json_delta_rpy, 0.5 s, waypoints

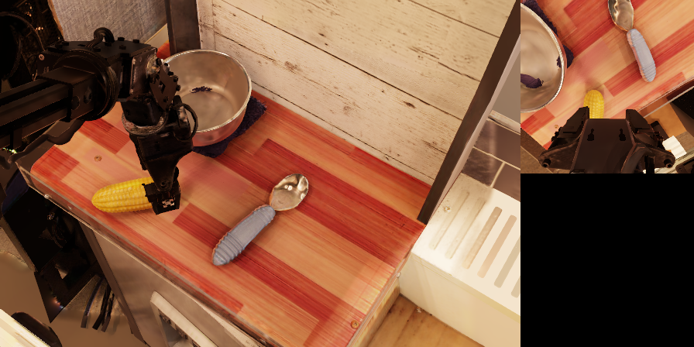R 260 78 66, -1 -2 -100, -60 -80 2, 47. Camera 40 -190 595, 45 31 -84, 57 -82 0

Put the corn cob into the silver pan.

{"arm": {"position": {"x": -9.1, "y": 20.4, "z": -4.0}, "rotation": {"roll": 0.5, "pitch": 0.2, "yaw": -4.9}, "grip": 0.85}}
